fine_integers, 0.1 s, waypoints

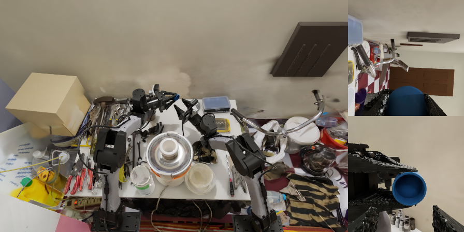R 507 37 547, 68 70 23, 72 -69 -2, 53. L 531 61 567, 40 -92 -2, 3 0 100, 33. Camera -102 35 1326, 56 3 -82, 3 -100 -2
50669,3680,54656,-15179,-6225,-18892,5344,53128,6094,56708,15579,3450,2980,3311

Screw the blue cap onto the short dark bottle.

48710,2127,55156,-15909,-6961,-18136,5408,53074,8093,56208,16215,2441,3854,2260
